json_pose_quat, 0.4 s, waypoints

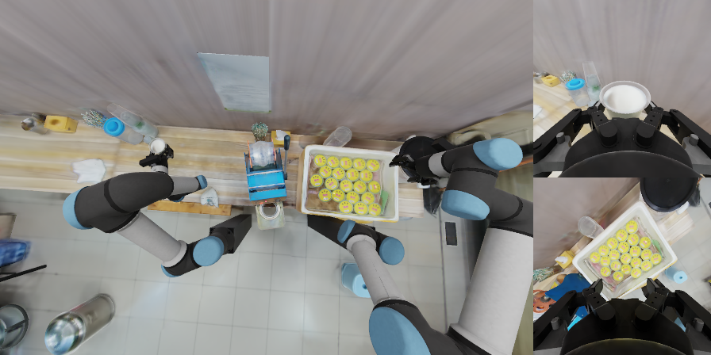R 330 -399 617, 3 0 -100, -68 -74 -2, 85. L 513 738 392, 86 32 -39, 35 -94 0, 75. Camera 215 137 1280, 15 1 -99, 0 -100 -1
{"right": {"position": [0.330, -0.399, 0.617], "rotation": [0.004, -0.932, 0.363, -0.012], "gripper": 0.085}, "left": {"position": [0.513, 0.738, 0.392], "rotation": [0.098, -0.819, -0.148, -0.545], "gripper": 0.075}}

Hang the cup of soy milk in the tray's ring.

{"left": {"position": [0.508, 0.717, 0.424], "rotation": [0.132, -0.807, -0.200, -0.540]}}
